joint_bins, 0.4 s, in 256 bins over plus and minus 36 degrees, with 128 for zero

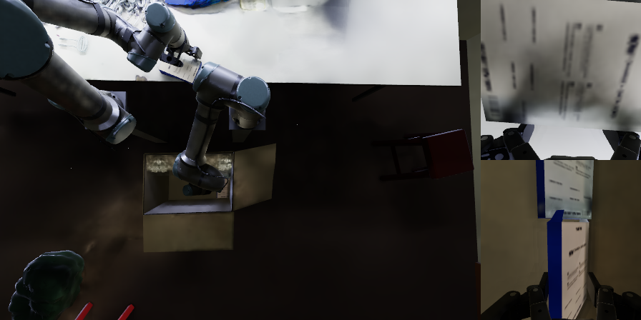R joints 66 -217 -45 -26 128 152, -406 -152 52, -2 -67 -74, -3 -74 67, 52. L joints -127 -99 -143 -16 94 162, 251 -37 759, 19 -6 -98, 32 95 1, 88. Camera -246 -202 1634, 4 -7 -100, -1 -100 7

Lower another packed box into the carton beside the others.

124 125 138 119 127 123 153 127 138 127 118 128 127 255
